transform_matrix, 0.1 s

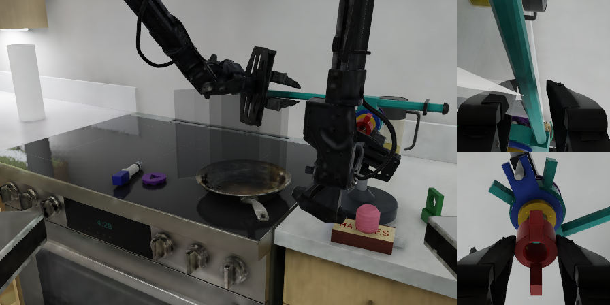R 399 -229 202, 90 -44 1, 41 84 34, 33. L 530 -126 238, 56 -80 -21, 11 -18 98, 24. Camera -290 7 397, 94 0 -33, 0 -100 0
right matrix: 0.158 0.413 0.897 0.399 0.306 0.843 -0.442 -0.229 -0.939 0.344 0.007 0.202; gripper: 0.033
left matrix: 0.817 0.115 0.565 0.530 0.576 -0.177 -0.798 -0.126 0.009 0.977 -0.211 0.238; gripper: 0.024

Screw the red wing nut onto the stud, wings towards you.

right matrix: 0.159 0.412 0.897 0.404 0.310 0.842 -0.442 -0.229 -0.937 0.349 0.006 0.202; gripper: 0.019
left matrix: 0.817 0.115 0.565 0.530 0.576 -0.177 -0.798 -0.126 0.008 0.977 -0.211 0.238
